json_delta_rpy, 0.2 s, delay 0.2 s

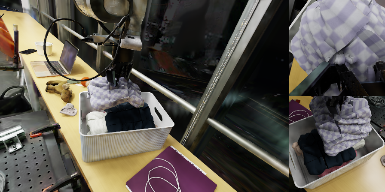R 553 24 277, -3 1 -100, 89 45 -3, 38. Camera 292 -411 548, 60 63 -49, 78 -58 21

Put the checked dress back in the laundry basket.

{"arm": {"position": {"x": 4.1, "y": -1.8, "z": -20.9}, "rotation": {"roll": -0.1, "pitch": -0.1, "yaw": -0.5}, "grip": 0.00}}
